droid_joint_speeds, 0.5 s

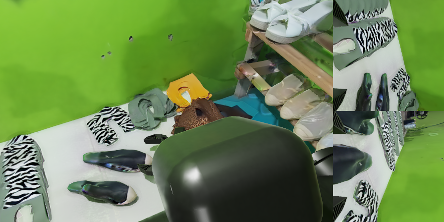R joints -7 -39 39 -119 -30 16 11, 411 30 68, 52 82 -22, 84 -54 -3, 94. L joints 49 29 84 -148 49 62 -53, 264 428 225, 74 -34 -58, -41 -91 2, 94. Camera -21 105 805, 59 -25 -77, -39 -92 0

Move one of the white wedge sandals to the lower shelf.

[0.45, 0.04, -0.41, -0.50, -0.31, 0.21, -0.66, 0.02, 0.00, 0.00, 0.00, 0.00, 0.00, 0.00, 0.00, 0.00]
